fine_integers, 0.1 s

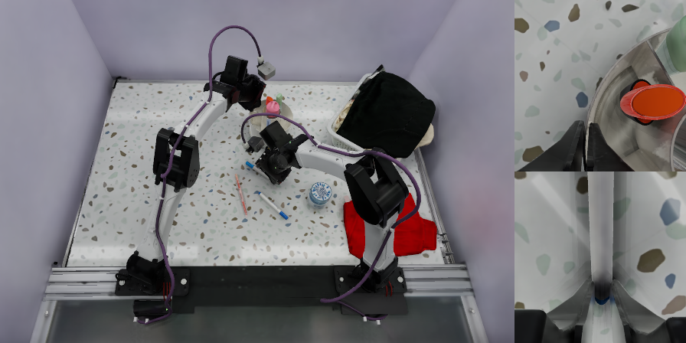R 319 -43 17, 21 30 -93, 81 -59 0, 12. L 574 6 96, 51 -61 -61, -77 -64 0, 3. Camera -149 42 945, 47 -3 -88, -1 -100 3
31913,-4252,1659,-26075,-13274,-4972,1173,57355,586,9551,22923,-10710,11233,350

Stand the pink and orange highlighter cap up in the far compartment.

31755,-4365,1852,-26063,-13345,-4946,0,57479,850,9457,22976,-10679,11197,0
